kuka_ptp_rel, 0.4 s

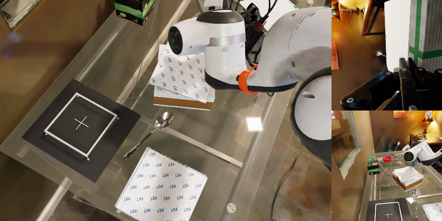R joints -23 48 33 -94 -116 108 42, 781 -138 162, 52 -80 -31, -16 27 -95, 6. Camera 151 201 801, 45 -6 -89, -3 -100 6

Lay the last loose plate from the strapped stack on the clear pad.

PTP_REL {A1 -0.54, A2 -2.12, A3 0.62, A4 -0.50, A5 1.06, A6 0.17, A7 -1.52}
GRIP(0.0)
